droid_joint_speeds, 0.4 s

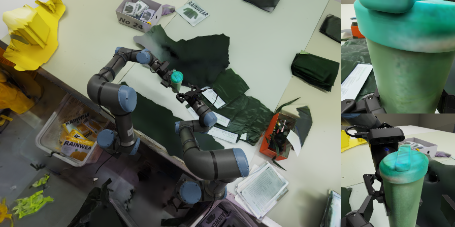R joints -53 -107 -124 34 114 -8, 522 55 305, 46 85 -26, 88 -48 0, 88. L joints -72 -112 -94 -117 32 146, 549 105 234, -15 -93 -33, -99 15 0, 64. Camera 14 -164 1334, 29 17 -94, 52 -86 0

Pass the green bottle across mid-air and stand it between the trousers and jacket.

[0.00, 0.00, 0.00, 0.00, 0.00, 0.00, 0.00, 0.70, -0.56, 0.47, -0.24, 0.45, 0.41, 0.73]
